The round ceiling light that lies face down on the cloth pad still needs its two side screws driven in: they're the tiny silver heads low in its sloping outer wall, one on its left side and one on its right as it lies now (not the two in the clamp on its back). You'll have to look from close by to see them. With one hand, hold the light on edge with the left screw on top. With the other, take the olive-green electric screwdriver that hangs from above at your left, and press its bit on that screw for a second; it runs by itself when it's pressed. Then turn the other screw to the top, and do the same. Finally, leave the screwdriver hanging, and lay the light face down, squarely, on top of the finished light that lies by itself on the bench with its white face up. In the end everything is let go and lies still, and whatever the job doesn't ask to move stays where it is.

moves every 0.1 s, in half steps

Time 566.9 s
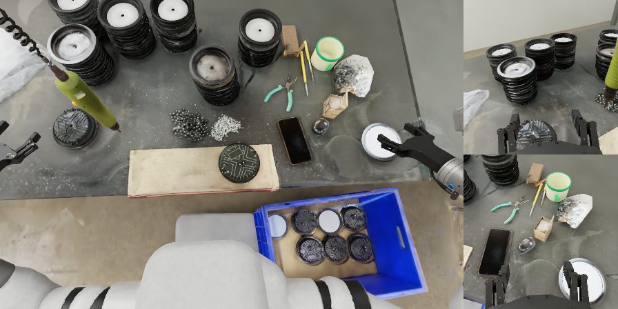C574 R610648306470559575593500537072e624646185 L389647304532524592594501467073e397690201

R490508502508496498500
R480516503516490497500
R456536504534478494500
R440550509550470490500
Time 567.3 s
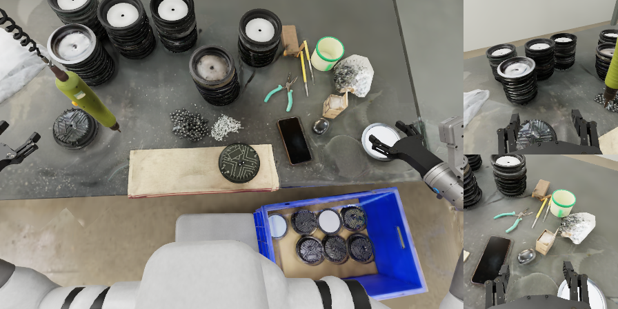C574 R604652308464545582588487546072e620650180 L389647304532524592594501467073e397690201

R426566506556466489500
R420568506558464491500
R418570506558462491500
R422568510558462489500e514520533
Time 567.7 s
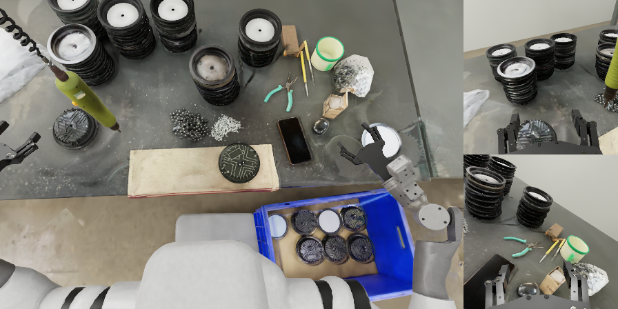C574 R588664310444512582571455555072e616657177 L389647304532524592594501467073e397690201

R424564510553460485500e529514561
R422562508549458482500
R424554510547458480500
R424548510547456476500
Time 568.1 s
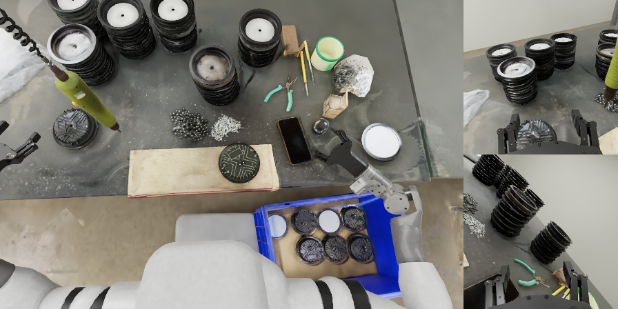C574 R572676310422495562545426550072e622661192 L389647304532524592594501467073e397690201

R424540512543456470500
R425532514540454468500
R424520512540454464500
R425516514538454460500e475550601
